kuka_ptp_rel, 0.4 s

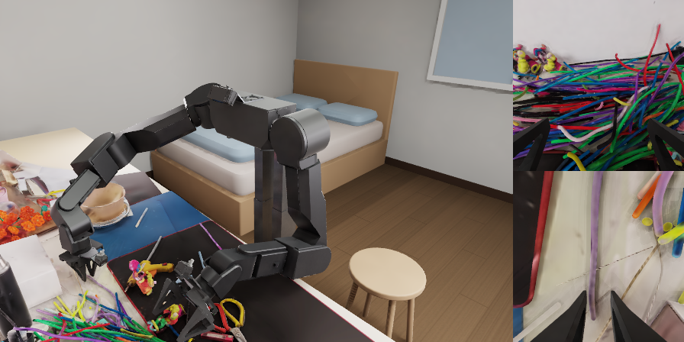R joints -64 28 83 -61 -30 66 42, 486 -186 9, 1 4 -100, 96 28 2, 24. L joints -2 -5 1 113 5 1 -43, 439 232 116, 92 1 -38, 1 -100 -1, 99. Camera 684 778 730, -61 -67 -41, -74 67 0

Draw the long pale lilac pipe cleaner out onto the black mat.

R: PTP_REL {A1 0.12, A2 0.00, A3 -0.18, A4 -0.11, A5 -0.11, A6 0.04, A7 0.26}
